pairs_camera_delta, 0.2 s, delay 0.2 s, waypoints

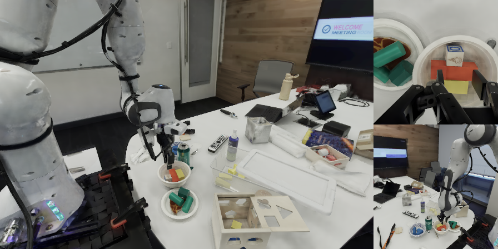R -84 173 796, 2 90 43, -38 -39 84, 42. Camera 636, 0 -89 -46

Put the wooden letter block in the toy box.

position x=-7 y=-1 z=+6 rotation rx=+0.3 ry=+1.4 rz=+0.9 grip=-1
